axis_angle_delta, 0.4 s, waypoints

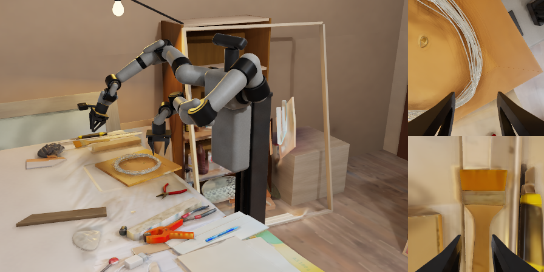R 395 -586 83, 40 -16 -90, -17 -98 9, 29. L 289 -151 77, 1 -3 -100, -84 54 -2, 42. Base. Camera 1194 1409 805, -55 -76 -34, -81 59 0

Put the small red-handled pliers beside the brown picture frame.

right rotation: -0.33 0.70 0.63 0.1; gripper: 2.9
left position: 3.5 9.3 -0.3; rotation: 0.06 0.02 -1.00 19.9; gripper: 7.1
